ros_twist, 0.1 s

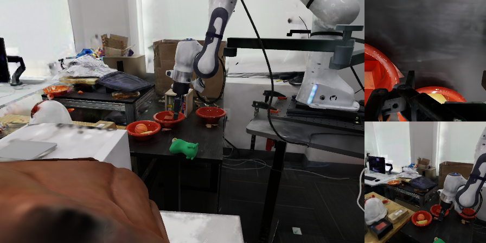R 551 174 128, 12 4 -99, -38 92 -1, 88. Camera 5 1104 558, 45 -80 -39, -87 -49 0

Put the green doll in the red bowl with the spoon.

twist: {linear: {x: -0.078, y: 0.094, z: -0.007}, angular: {x: -0.04, y: 0.11, z: -0.14}}
gripper: {position: 0.087}
